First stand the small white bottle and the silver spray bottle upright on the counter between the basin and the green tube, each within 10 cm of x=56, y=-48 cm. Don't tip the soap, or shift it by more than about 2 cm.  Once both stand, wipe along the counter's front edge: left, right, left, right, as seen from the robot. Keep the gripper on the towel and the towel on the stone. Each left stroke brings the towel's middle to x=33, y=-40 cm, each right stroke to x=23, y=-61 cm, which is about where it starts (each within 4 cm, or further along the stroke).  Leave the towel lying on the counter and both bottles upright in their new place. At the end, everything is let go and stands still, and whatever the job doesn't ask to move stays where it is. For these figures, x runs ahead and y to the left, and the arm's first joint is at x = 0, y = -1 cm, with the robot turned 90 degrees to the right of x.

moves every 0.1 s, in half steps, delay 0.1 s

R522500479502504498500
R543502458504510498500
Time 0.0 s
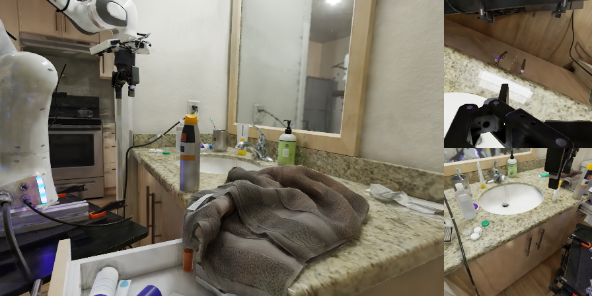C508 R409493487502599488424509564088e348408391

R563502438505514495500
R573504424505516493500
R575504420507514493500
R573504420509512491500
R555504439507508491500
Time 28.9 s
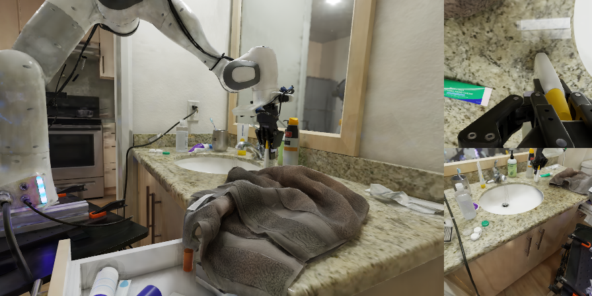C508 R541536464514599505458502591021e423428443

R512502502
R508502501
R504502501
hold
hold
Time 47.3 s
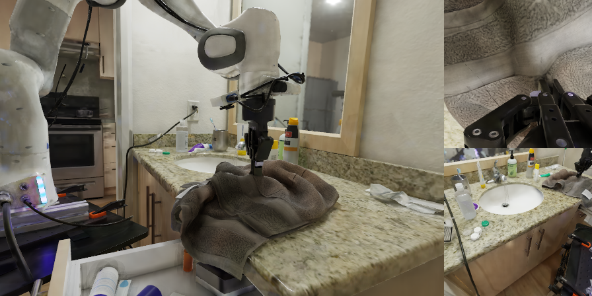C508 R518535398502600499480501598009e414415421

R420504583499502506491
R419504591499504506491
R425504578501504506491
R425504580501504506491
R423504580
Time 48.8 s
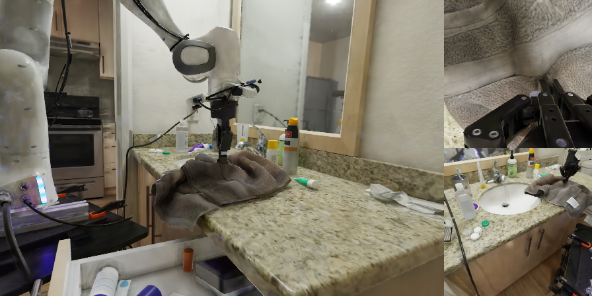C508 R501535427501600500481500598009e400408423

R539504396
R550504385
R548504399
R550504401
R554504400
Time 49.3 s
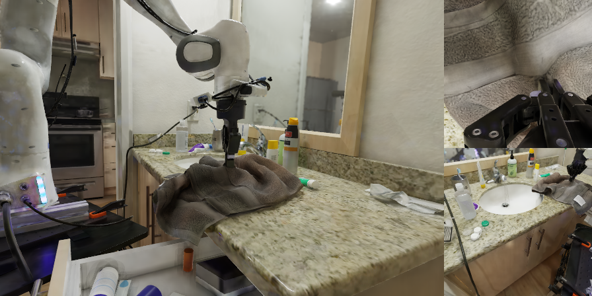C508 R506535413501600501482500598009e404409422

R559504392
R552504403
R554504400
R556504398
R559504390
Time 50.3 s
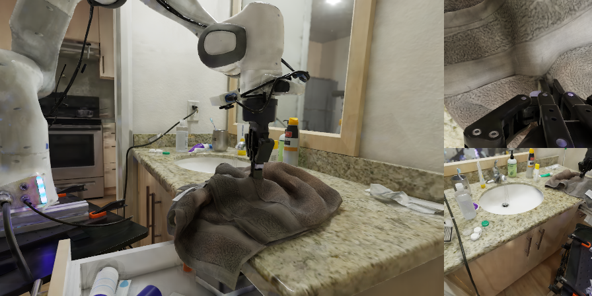C508 R521535387501600500482500598009e418417418

R539504427
R532504437
R529502444
R524502449
R522500451
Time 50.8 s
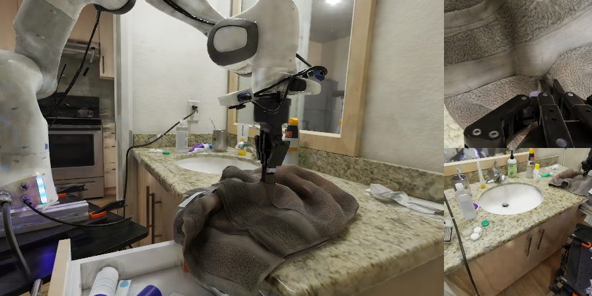C508 R525535380500600500482500598009e422421416

R520500453
R520498453
R521498455
R517498462
R514498466
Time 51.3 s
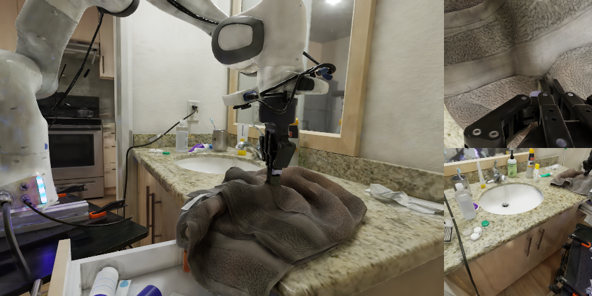C508 R527535377500600500482500598009e424423416

R512498470
R511498472
R511496474
R509496475
R509496475
R509496475
R509496475
R509496475
R509496475
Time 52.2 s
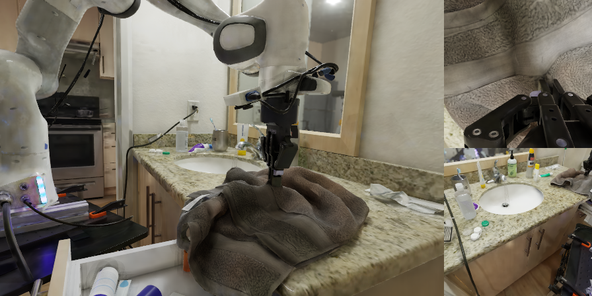C508 R527535376500600500482500598009e425423415

R509498477
R508498481
R506498485
R503498490
R501498496
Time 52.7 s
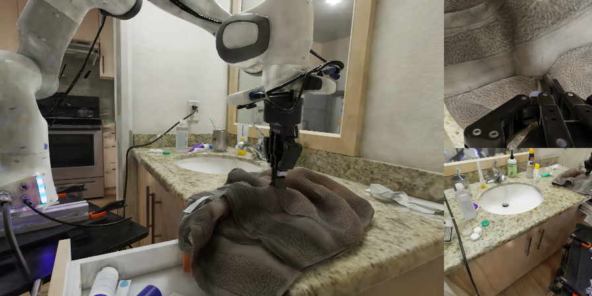C508 R528535374499600499481501598009e426424415

hold
hold
hold
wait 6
R498450502500500500540
R498404502500500500540
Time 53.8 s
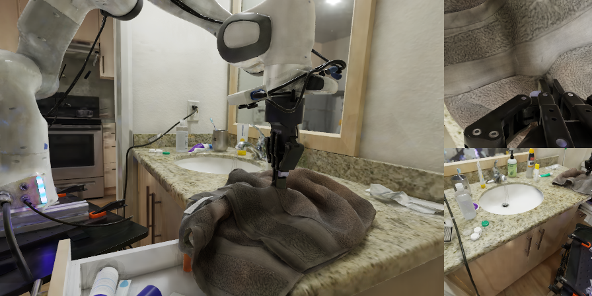C508 R528534373499600499482501598010e425424414

R497360504500498500540
R495328509500498498540
R491364511500500500540
R487412512498502500540
R487458510498502502539
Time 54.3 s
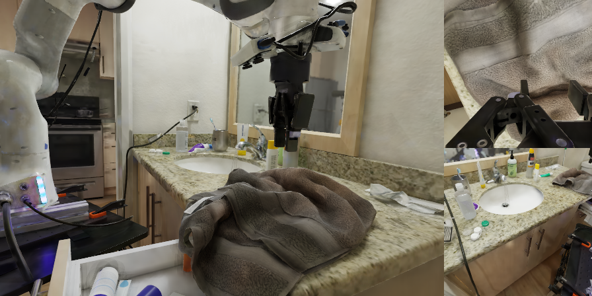C508 R530513372501600500480500598059e421420414

R489484507496502502529
R489490507496504502519
R491490507496504502510
R491490509
R493490509
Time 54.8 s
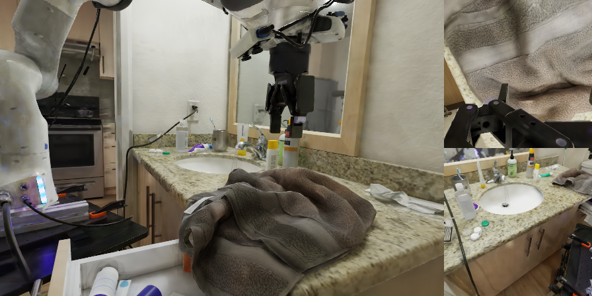C508 R529512373500600499481501598088e420419414

R493490507
R495492505
R494496503
R496500502
R496502500
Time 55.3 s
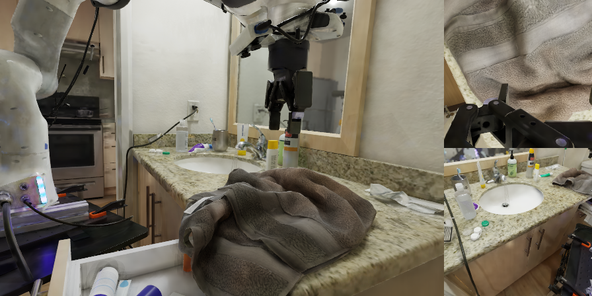C508 R528510373500600498482501598088e419418414

hold
hold
R502502498
R504500498
R504500498
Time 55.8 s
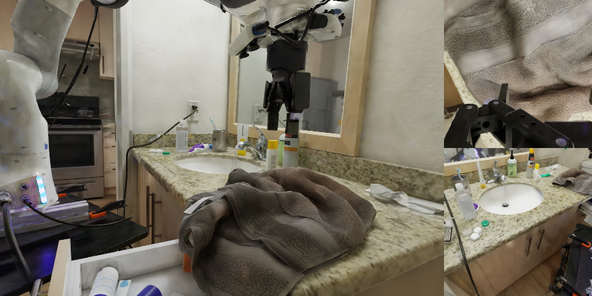C508 R528511374499600499482501598088e419418414

hold
hold
hold
hold
hold
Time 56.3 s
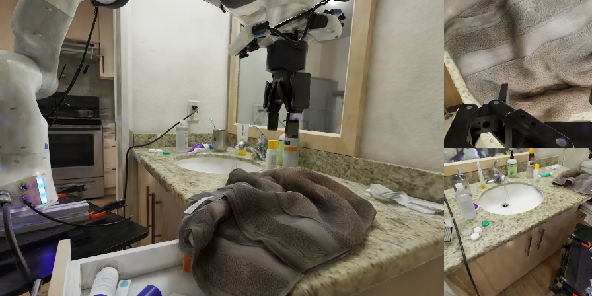C508 R528511374499600499482501598088e419418414

hold
hold
hold
hold
hold
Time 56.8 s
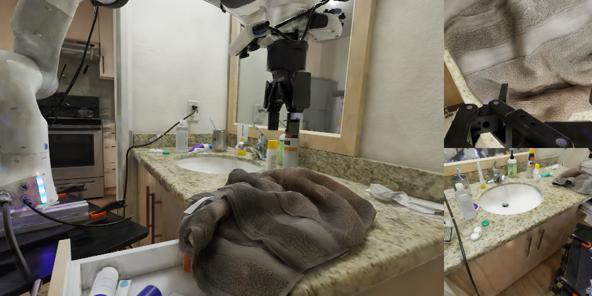C508 R528511373500600499482501598088e419418414

hold
hold
hold
hold
hold
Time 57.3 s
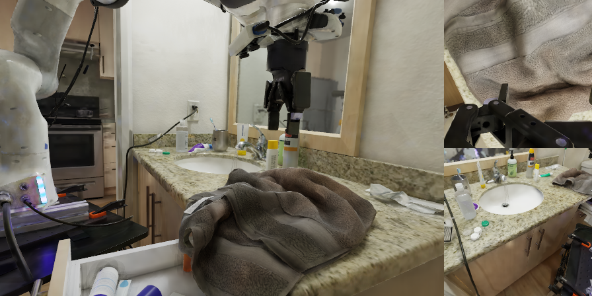C508 R528511373500600499482501598088e419418414

done
